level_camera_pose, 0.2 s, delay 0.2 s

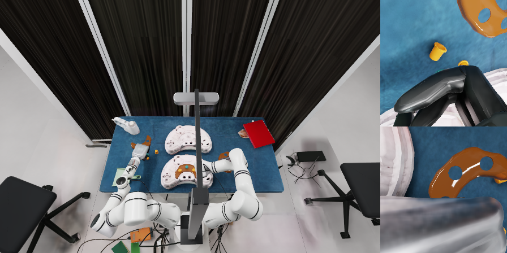R 253 1227 512, -16 97 16, 81 4 59, 39, tips -15 92 121, -29 124 143, -35 81 101, -52 80 94, -58 82 63. L -265 1202 588, 31 93 18, 25 -26 93, 17, tips 8 94 118, 24 110 143, 29 81 93, 42 77 76, 60 72 74. Camera 1278, 2 83 56, 100 -2 0
R563807378484597516581504559039t500500500i500500500m500500500r500500500l500500500 L434801397531593518525474593017t500500500i500500500m500500500r500500500l500500500

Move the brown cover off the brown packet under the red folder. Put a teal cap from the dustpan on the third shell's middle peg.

R563807370492598517584497554015 L445799403532593516532474591000
